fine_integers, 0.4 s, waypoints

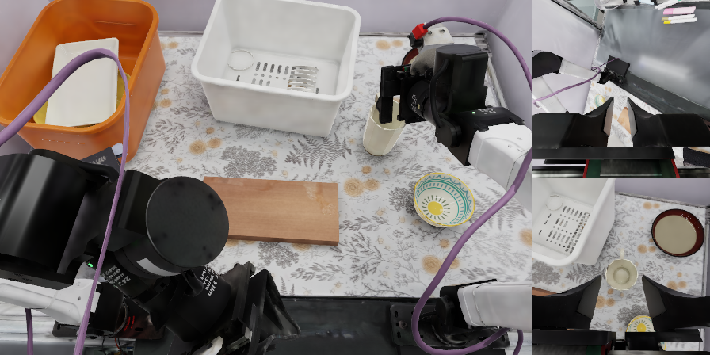R 390 -228 176, 84 17 -52, 19 -98 0, 74. L -69 4 361, -46 -66 -59, -36 75 -56, 26. Camera -118 8 775, 48 2 -88, 3 -100 -1
39004,-22817,17552,-26469,-2608,-14848,7443,-6895,404,36061,2388,-23662,9194,2568

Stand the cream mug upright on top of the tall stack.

41277,-22244,11976,-24578,-2371,-17416,9198,-6894,403,36057,2375,-23658,9207,2614
